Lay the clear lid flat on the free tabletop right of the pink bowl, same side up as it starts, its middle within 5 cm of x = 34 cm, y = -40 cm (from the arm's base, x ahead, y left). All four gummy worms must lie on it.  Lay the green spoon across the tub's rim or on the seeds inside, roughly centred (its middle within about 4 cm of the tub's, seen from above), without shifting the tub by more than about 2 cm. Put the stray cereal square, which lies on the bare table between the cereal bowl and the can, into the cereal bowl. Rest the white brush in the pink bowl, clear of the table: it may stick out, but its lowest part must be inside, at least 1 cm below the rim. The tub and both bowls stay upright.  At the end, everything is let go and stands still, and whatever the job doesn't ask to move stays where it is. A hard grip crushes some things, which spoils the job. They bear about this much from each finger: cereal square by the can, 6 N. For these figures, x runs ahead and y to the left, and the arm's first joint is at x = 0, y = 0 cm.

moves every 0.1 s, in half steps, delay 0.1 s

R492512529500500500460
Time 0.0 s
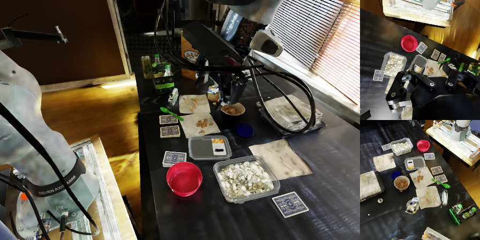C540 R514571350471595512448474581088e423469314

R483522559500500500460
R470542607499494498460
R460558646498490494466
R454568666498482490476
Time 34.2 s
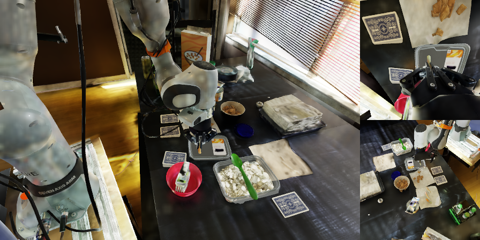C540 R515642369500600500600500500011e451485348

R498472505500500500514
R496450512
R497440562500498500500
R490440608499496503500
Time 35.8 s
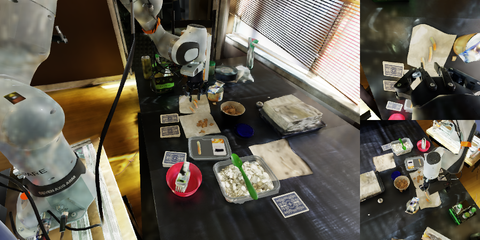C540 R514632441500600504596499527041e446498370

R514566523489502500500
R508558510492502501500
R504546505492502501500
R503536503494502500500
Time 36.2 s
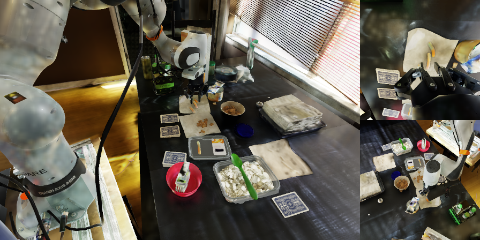C540 R516639445500600502596499528041e448505375

R503528501494502500500
R501524502
R501522502
R500522500
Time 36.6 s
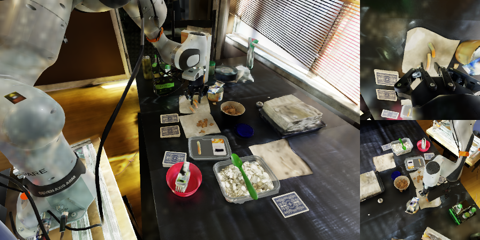C540 R516640446500600502596499528041e448506376

R500522500
R500520500
R500516500
R500508500
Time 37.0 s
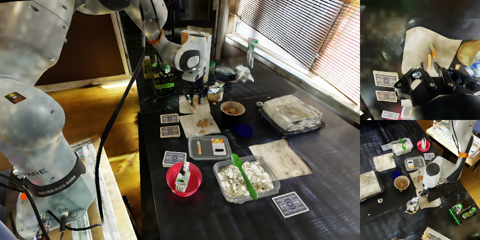C540 R516643446500600500596500527041e449508376

hold
R500496500
R499494498
R499496498
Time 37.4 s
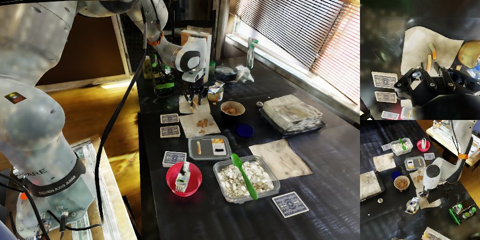C540 R516643446500600499596500527041e449509377

R498496496
R498496496
R498496496
R498496496
R498496496
R498496496
R497496497
R497496497
R497496497
R497498497501500502466
R497498497501500502466
R497500497501500502470
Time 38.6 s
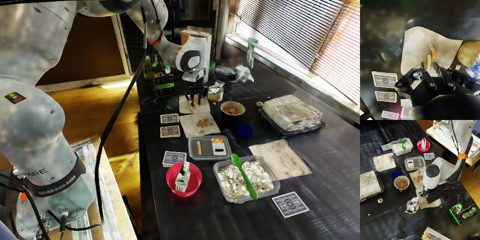C540 R516643446500600499596500526027e449509377

R497500497500500500480
R497500499500498500490
hold
hold
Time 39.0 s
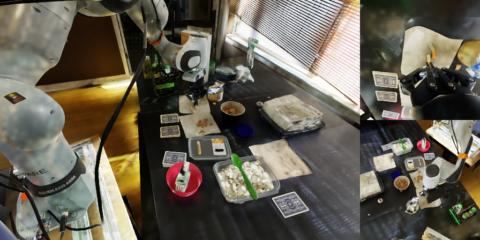C540 R516643446500600499596501526006e449509377

hold
hold
hold
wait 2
R502472488
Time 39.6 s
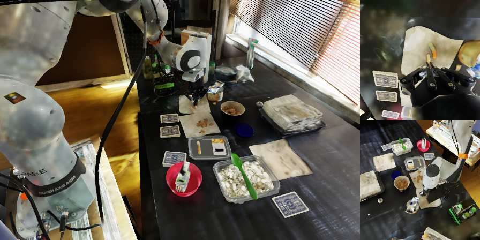C540 R516643445500600499596501527006e449508376

R502442478
R506434424500504500494
R508434371500508500514
R508456324500516500500
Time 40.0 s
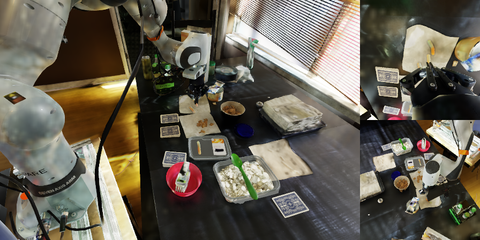C540 R517636439500600499597500526005e448502372

R506474303502522499500
R503486298504528498494
R501492303504532498486
R500492310506532498489
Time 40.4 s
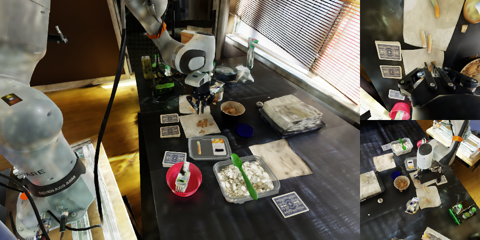C540 R519634408499600497599501515008e447491361

R504490315506530498500
R505494334507522497500
R509500349507514497500
R510510388507510497500
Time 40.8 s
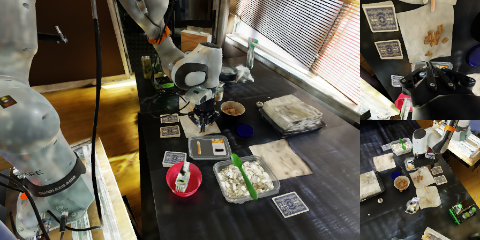C540 R519634383498600497600502504006e447485353

R512520419507506495500
R516526459506504493500
R516530487506504493500
R519528503504504494500
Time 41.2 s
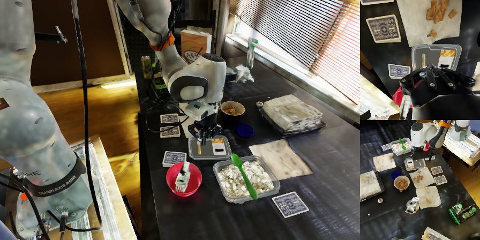C540 R518638369497600498600503502006e449484348

R523528508504504494500
R526522506502504495500
R528518506502504495500
R530512505502504495500
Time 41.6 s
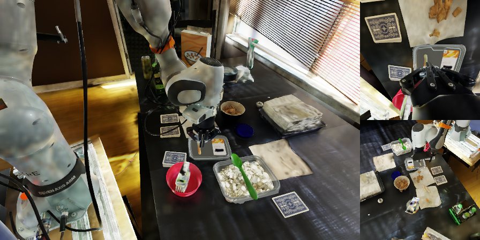C540 R517640369497600499600503503006e450485348

R531510507502504495500
R533510506501504493500
R533510506501504493500
R528510506502504495500
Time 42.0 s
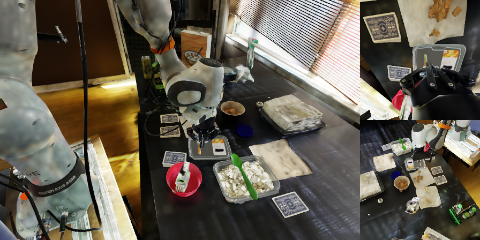C540 R518640369498600499600502502006e451485349

R522508506
R515506505
R508502503
hold
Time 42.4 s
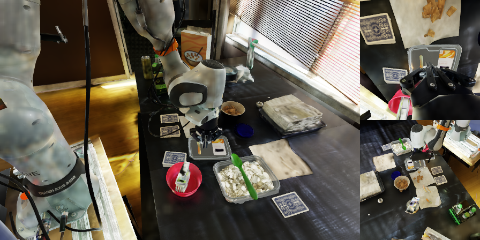C540 R521642370500600500600500501006e452487350

hold
R496496500
R496496500
R497496499
R497496499
R497496499
R496496500
R496496500
R496496500
R495472509
R494448518
R483438570500490500530
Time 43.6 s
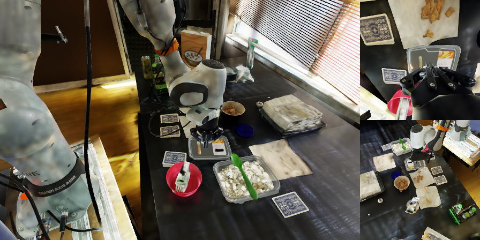C540 R522640371501600501600499501006e451486350

R470438616499482503530
R459456659497462503526
R459474679494446502517
R461492685493434503507
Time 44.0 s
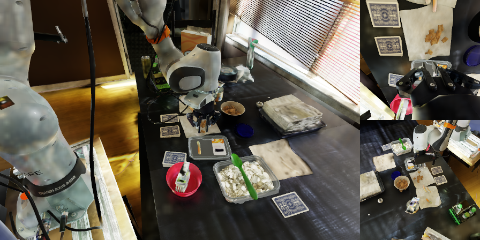C540 R517632392501600504598498518037e446484352

R468504682492426501500
R478516678490430502500
R485526675489436500500
R491540653489456500500
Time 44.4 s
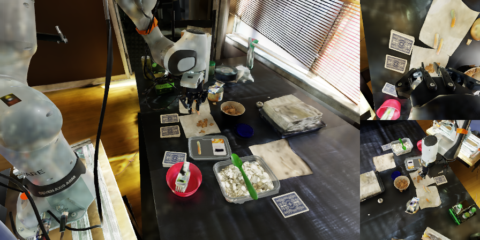C540 R510629421500600505586498550036e443488359

R497552629489474500500
R503562585489488500500
R509568553489494500500
R511564526489498500500
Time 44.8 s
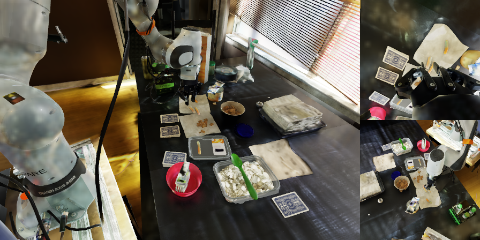C540 R508633437499600504580498559036e444495367

R509556511491500499500
R506544504491502499500
R505536502493502499500
R503526503493502499500
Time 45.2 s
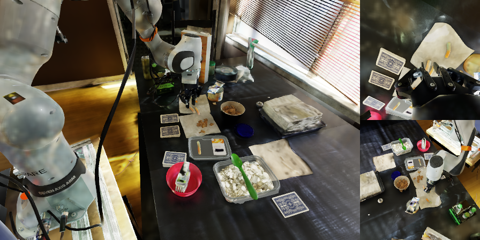C540 R509640438499600502580499560036e446500371

R503520503495502498500
R503518503
R503516503
R503516503
R503516503
R503516501
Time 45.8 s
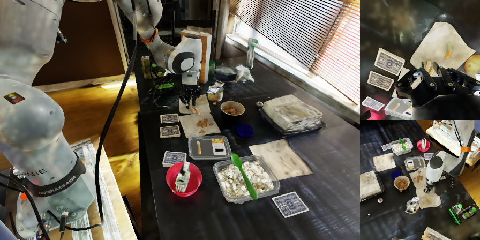C540 R509641439499600502580499560036e447501372

R503512501
R504506498
R505500496
R505498496
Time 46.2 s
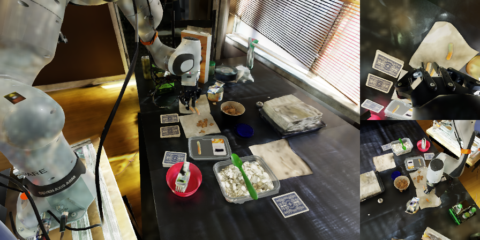C540 R509643439500600501580499559036e447502373

R500496496
R498496496
R497498497
R497498497
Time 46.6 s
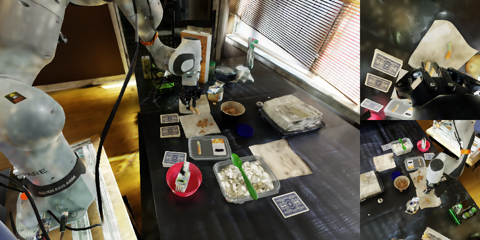C540 R510643439501600500580499559036e447503373

R497498497
R497498499
R497496499
hold
R497498499501500502491
R499498498501500502491
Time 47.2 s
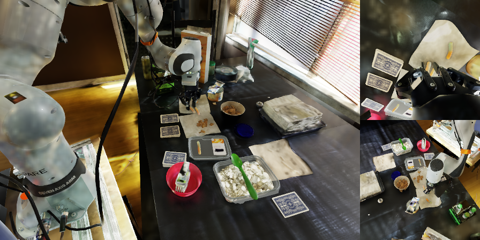C540 R509643439500600500580500560033e447503373

R499498498501500502474
R500498500500500500480
R500498500500500500484
R500498500500500500494
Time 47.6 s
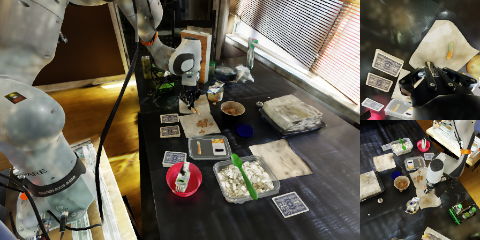C540 R509643439500600500580500560011e447503373

hold
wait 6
R501472491
R502446484
R510436435500508500500
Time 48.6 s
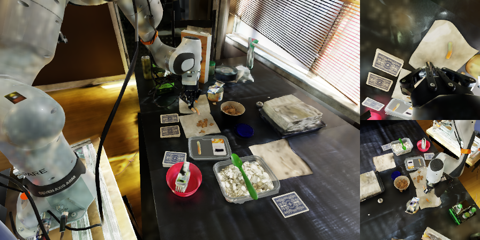C540 R510641439500600500581500559008e446501372

R514436386500516500500
R514456339500536500500
R511474316501552502500
R510488312504564500500
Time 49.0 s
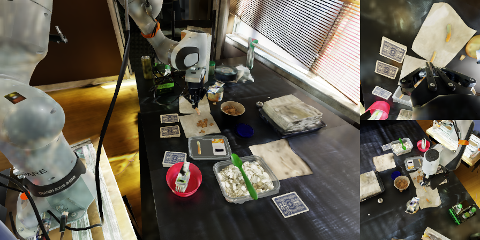C540 R515633424500600498586501550008e445494366

R509494317506572500500
R510498323507570497500
R513498326507564495500
R511506348507544495500
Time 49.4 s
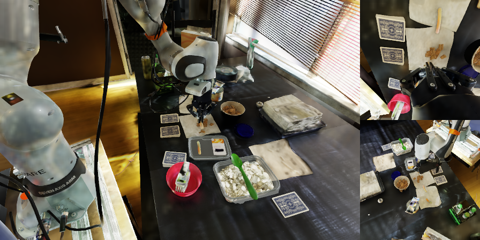C540 R519633392498600497599503515008e446487357

R511512368507528495500
R508522408507514495500
R507530437507506495500
R505532470506500493500
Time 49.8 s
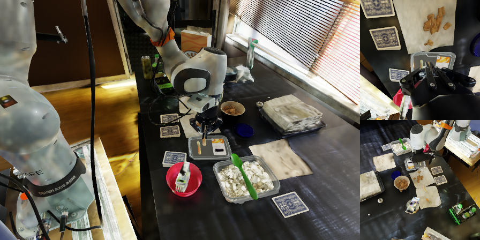C540 R520635375497600497600503503008e447485352

R504534490506498493500
R506534500506498493500
R510534503504498494500
R511528500504498494500
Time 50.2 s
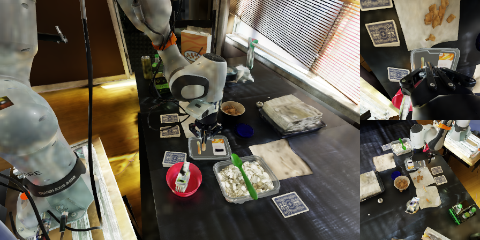C540 R519638372497600499600503502008e449485351

R513520499503498492500
R515514500503498492500
R515512500503498492500
R513512501504498494500
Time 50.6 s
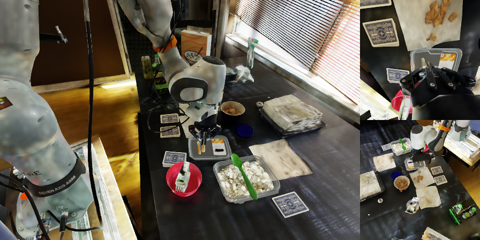C540 R519640372497600499600503502008e450487352

R513512501504498494500
R510510498
R506508498
R502504499
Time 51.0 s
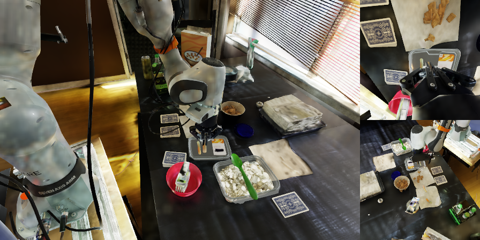C540 R521641372500600500600500503008e451487352

hold
hold
hold
hold
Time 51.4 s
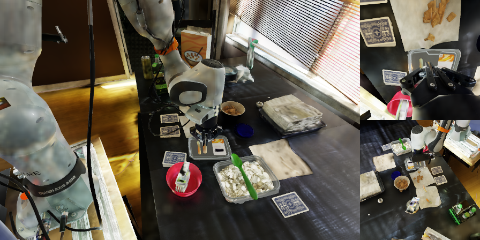C540 R521642372500600500600500503008e451488352

hold
R500496500500500500517
R500496500500500500517
R500474506500500500513
R499452513
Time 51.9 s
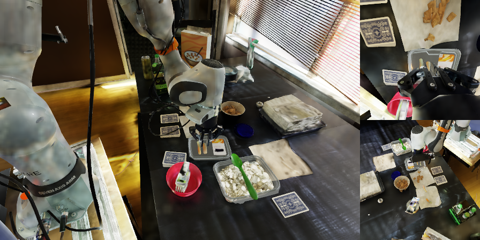C540 R521642372500600500600500503023e451487352

R496440560500496500500
R489434606499494503500
R483448648497486503514
R484466671495480504514
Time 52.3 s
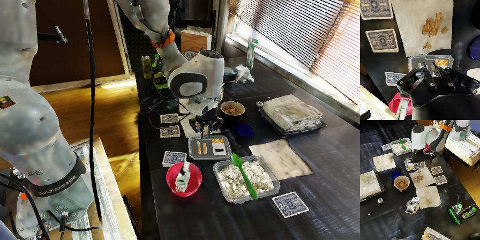C540 R521635381501600502600499506026e448486353

R488484676493474503511
R494498675493472503500
R501516666490476502500
R505526660489480500500
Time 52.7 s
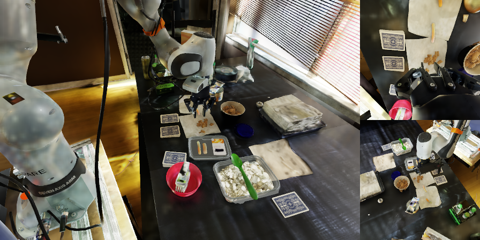C540 R517630412500600505597499522039e444488360

R509540633489490500500
R510548608489496500500
R513556568489500500500
R513556542489502500500
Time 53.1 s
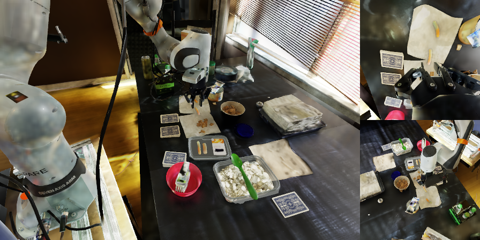C540 R516633429500600505596499528039e444495368

R512550519490502502500
R508542510490504502500
R507532506492504501500
R504524505494504502500
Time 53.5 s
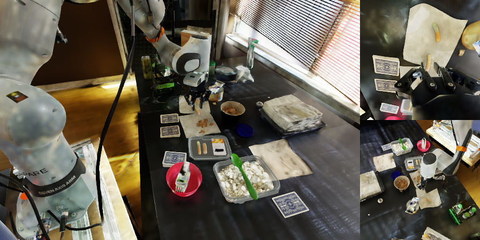C540 R517640432500600502596499528039e446501372

R502516506494504502500
R502512506494504502500
R502510506494504502500
R502510506494504502500
